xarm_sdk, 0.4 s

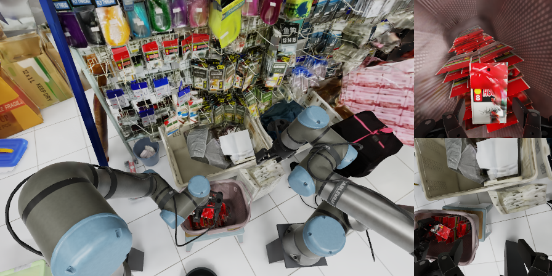R 290 -265 577, 4 22 -97, 14 -97 -21, 88. L 175 17 360, 0 0 -100, -97 24 0, 76. Camera -102 4 1380, 54 -3 -84, -6 -100 0
right.set_servo_cartesian([289.8, -265.5, 577.0, -167.6, -4.2, 7.4])
right.set_gripper_position(850)
left.set_servo_cartesian([174.9, 17.0, 360.0, -179.8, -0.2, -104.2])
left.set_gripper_position(741)

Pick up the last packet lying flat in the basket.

right.set_servo_cartesian([289.6, -265.6, 576.8, -167.6, -4.1, 7.4])
right.set_gripper_position(847)
left.set_servo_cartesian([174.2, 17.5, 352.7, -179.8, -0.2, -104.2])
left.set_gripper_position(427)
